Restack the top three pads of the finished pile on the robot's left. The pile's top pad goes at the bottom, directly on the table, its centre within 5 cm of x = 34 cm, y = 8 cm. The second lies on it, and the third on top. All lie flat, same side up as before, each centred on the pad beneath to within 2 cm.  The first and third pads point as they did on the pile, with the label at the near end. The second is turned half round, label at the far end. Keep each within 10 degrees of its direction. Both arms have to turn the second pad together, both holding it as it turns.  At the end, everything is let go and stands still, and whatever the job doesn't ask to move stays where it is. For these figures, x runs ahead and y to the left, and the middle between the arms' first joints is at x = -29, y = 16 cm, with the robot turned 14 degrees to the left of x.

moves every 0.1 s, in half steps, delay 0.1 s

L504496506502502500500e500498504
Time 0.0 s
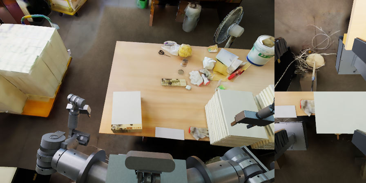C559 R668745335494600501599506486096e730703292 L388819384501600497600498492096e381803336

L518488521506510500500e499492514
L537476541510522497500e500484528
L557464558516530497500e499474542
L574452568520538498500e498466552
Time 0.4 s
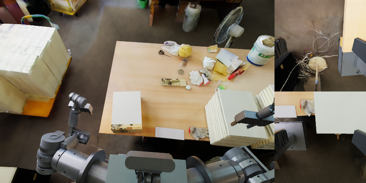C559 R668745335494600501599506486096e730703292 L396815392503600504597498477096e381799341

L586442572522546500500e499456562
L598434571522552500500e499446568
L609432564520556500500e498438574
L612434551520558504500e496430575
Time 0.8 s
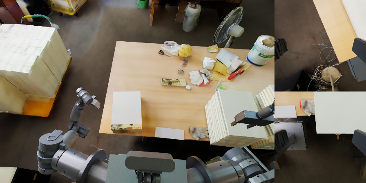C559 R668745335494600501599506486096e730703292 L418801407508598518581504442096e380789355

L609438538519558507500e494422573
L604448524515558509500e492416571
L593462513509554511500e491410565
L579474504505552514500e489406561
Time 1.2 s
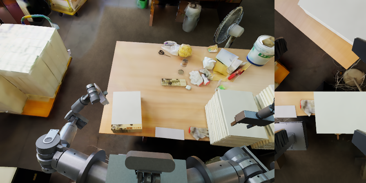C559 R668745335494600501599506486096e730703292 L441791412512596524548515414096e378772369

L560486495501546514500e486406553
L541498491497540514500e483406545
L525508490493534515500e483408537
L509514489491526515500e484412531
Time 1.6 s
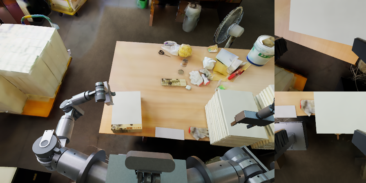C559 R668745335494600501599506486096e730703292 L452791410509598518517516403096e375752379

L495516490489520513500e482418523
L485518493487516511500e481424518
L480516496487510509500e483430513
L478514496489506507500e485440509
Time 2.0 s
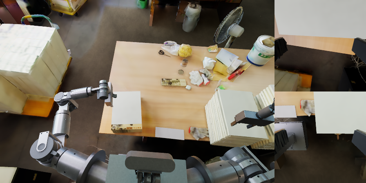C559 R668745335494600501599506486096e730703292 L450795407503600507503507400096e372736383

L478512498490502505500e486450505
L480508500492500505500e488460503
L484506499494500502500e492472503
L492504501e494484500
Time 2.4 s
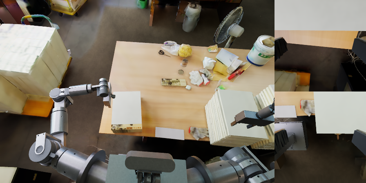C559 R668745335494600501599506486096e730703292 L446797407500600501502501400096e369728385

Le498494500
hold
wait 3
R485500511504494502500 L495514482498500504500
R470498522506486502500 L487528465499500508500
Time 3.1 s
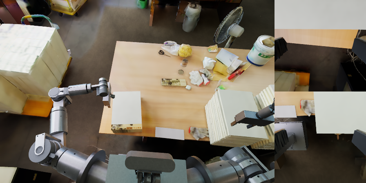C559 R667745336494600503599507488096e730701294 L445798405499600500502500400096e369727384

R437498545512472503500 L482548443499500514500
R409498565518462505500 L476562426499500518500
R399498572520456504500 L476566422499502518500
R395498574522454504500 L476566422499502518500
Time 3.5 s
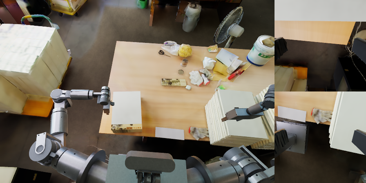C559 R649744349488598513598510516096e725691302 L440810391487599500502500400096e371733384

R394498577522454504500e457440560 L483560433499500514500
R394498577520454504500e453446562 L492554444499500510500e519554490
R401508572520456500500 L501546458498500506500e517554489
R407520569522456500500 L509540465
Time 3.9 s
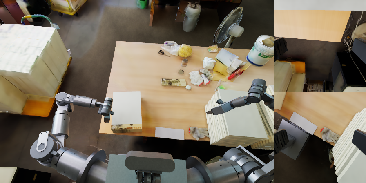C559 R626744366478595524586507550096e716682315 L438821379479598499502500400096e375741383

R417542563522456496500 L518524473
R426558558521458492500 L526514476
R438578551521460490500 L534506479
R445594546521462486500 L538502479500496500500e538524497
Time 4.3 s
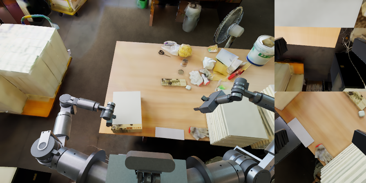C559 R610756380473590533566493575096e706681329 L443825374479598499502500400096e380746382

R455612542523464482500e445506563 L543500481500488500500e544528495
R461624539525464482500e439510565 L548502478500484500500
R465628537525464480500 L551500480500484500500
R465628537523464480500 L553500482500482500500
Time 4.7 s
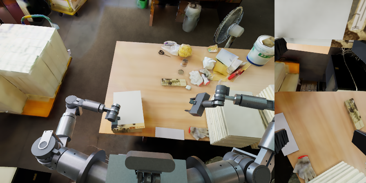C559 R601781390475587543541469586096e693685343 L453825370479598497513500401096e390749382

R463628535523464480500 L553500486500482500500
R463630535523464480500 L553500488500482500500
R458620525525466482500 L553500488500482500500e547512490
R453610516527470484500 L553500488500482500500e547512490
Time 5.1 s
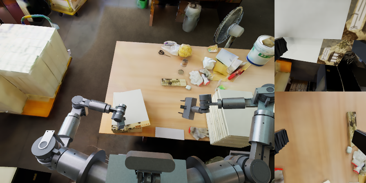C559 R593807398474581553513449585096e678698357 L464825368479598494527500404096e401749381

R442590499527474486500 L553500490500482500500
R432576483527478490500e417592537 L554500494500482500500
R421554464532482496500 L554500496500482500500
R416538448534484497500 L554500498502482500500
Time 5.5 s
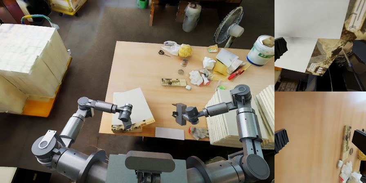C559 R579822397471569567495429571096e660719365 L476825366480598491540500408096e411750379

R405522433534490501492 L542500499502486500500
R400510428536494503492 L530500498500490500500
R398506428538498503493e348614482 L510488495
R401504434541500505495e345608462 L493476492
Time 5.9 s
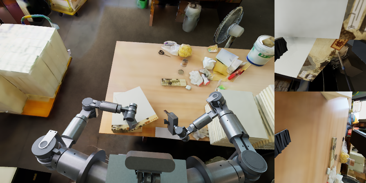C559 R560824385468546583493412547087e635743363 L482824365481598490547500412096e415749378

R399502440542500505491 L471472510500506498500
R405504445544504505492 L452472526500512498500
R416504454541506505492 L439478539500514500500
R427502464536506503494 L433484547500516500500
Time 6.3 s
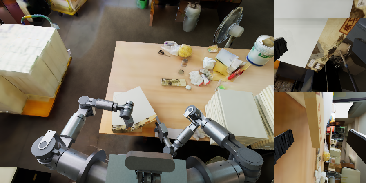C559 R541824375470515594498401515077e608763352 L472819370481598491540500408096e407747381

R450500476526504502500 L427492562500520500500
R469502482514504503500 L419496573500524500500
R487502493506502502500 L416498575500524500500
R496502496e514516495 L416500577500524500500
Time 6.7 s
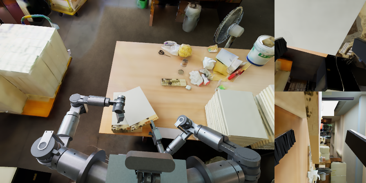C559 R533824371473502596499400502075e599772342 L456817384480598495522499403096e392744383

R500500500e520516498 L416500577502524500500
L416500577502524500500
L434500559500520500500
L451500542500512500500
